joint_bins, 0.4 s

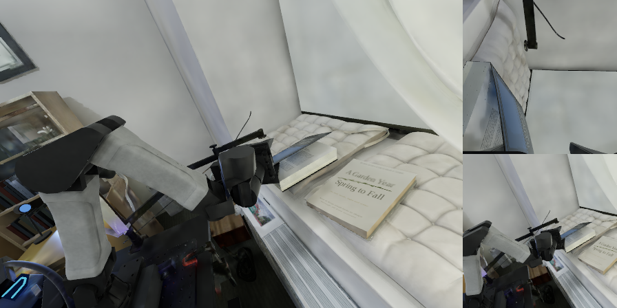R joints 3 119 57 50 -58 -100, 504 151 190, 46 88 -11, 6 9 99, 74. Camera 392 -276 446, -1 90 -43, 91 -17 -37

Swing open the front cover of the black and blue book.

133 118 128 122 136 131 255
